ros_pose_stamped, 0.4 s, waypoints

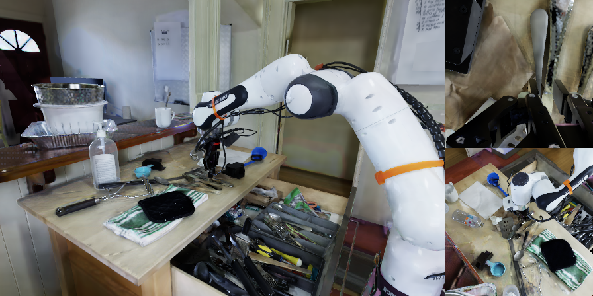R 711 -90 35, -2 0 -100, -38 93 1, 23. Camera 15 626 464, 64 -71 -30, -74 -67 2
pose: {position: {x: 0.7109, y: -0.0902, z: 0.0347}, orientation: {x: 0.193, y: -0.981, z: -0.004, w: 0.009}}
gripper: {position: 0.0230}

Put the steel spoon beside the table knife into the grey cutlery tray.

pose: {position: {x: 0.7184, y: -0.0912, z: 0.0198}, orientation: {x: 0.206, y: -0.979, z: 0.001, w: 0.001}}
gripper: {position: 0.0232}
